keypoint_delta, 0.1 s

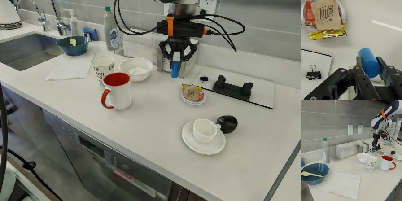R 98 305 585, -1 100 0, -97 -1 26, 30. Camera 398, 0 63 77, 100 0 0

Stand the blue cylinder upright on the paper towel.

R476489509472500508529500492
